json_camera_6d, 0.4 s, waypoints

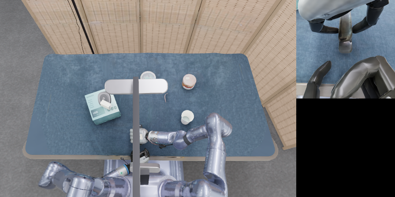R -49 230 1172, 6 39 92, -100 3 5, 25, tips -11 93 116, -26 115 143, -31 83 98, -43 82 79, -60 84 69. L -47 297 1167, -2 -41 91, 100 -2 1, 52, tips 1 82 132, 13 123 155, 20 80 97, 33 82 79, 48 86 68. Camera 1215, 0 -40 -91
{"right": {"position": [-0.049, 0.230, 1.172], "rotation": [0.011, 0.920, -0.392, -0.998, 0.033, 0.051], "gripper": 0.025, "thumb": [-0.011, 0.093, 0.116], "index": [-0.026, 0.115, 0.143], "middle": [-0.031, 0.083, 0.098], "ring": [-0.043, 0.082, 0.079], "little": [-0.060, 0.084, 0.069]}, "left": {"position": [-0.047, 0.297, 1.167], "rotation": [-0.011, -0.913, -0.408, 1.000, -0.019, 0.014], "gripper": 0.052, "thumb": [0.001, 0.082, 0.132], "index": [0.013, 0.123, 0.155], "middle": [0.020, 0.080, 0.097], "ring": [0.033, 0.082, 0.079], "little": [0.048, 0.086, 0.068]}}

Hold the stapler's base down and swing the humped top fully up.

{"right": {"position": [-0.047, 0.242, 1.183], "rotation": [0.004, 0.907, -0.421, -0.998, 0.028, 0.052], "gripper": 0.000, "thumb": [-0.011, 0.093, 0.116], "index": [-0.026, 0.116, 0.143], "middle": [-0.031, 0.083, 0.098], "ring": [-0.043, 0.082, 0.079], "little": [-0.060, 0.084, 0.069]}, "left": {"position": [-0.047, 0.297, 1.167], "rotation": [-0.011, -0.913, -0.407, 1.000, -0.018, 0.014], "gripper": 0.049, "thumb": [0.001, 0.081, 0.132], "index": [0.013, 0.124, 0.155], "middle": [0.020, 0.080, 0.097], "ring": [0.033, 0.082, 0.079], "little": [0.048, 0.086, 0.068]}}
